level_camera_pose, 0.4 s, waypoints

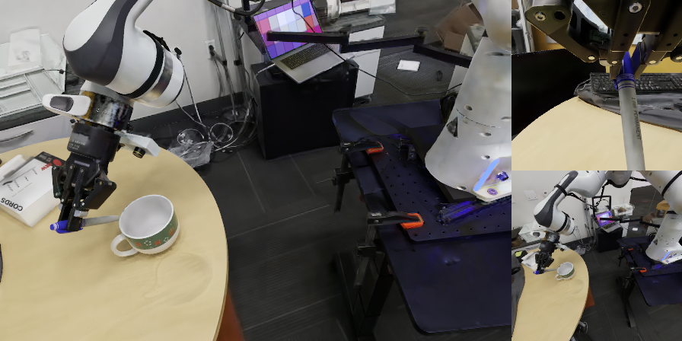R -358 427 340, -32 60 -73, -90 5 44, 18. Camera 645, -7 70 71, 100 10 0
R410607335468560427410505544018

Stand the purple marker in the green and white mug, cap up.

R421610348465534413407502538000
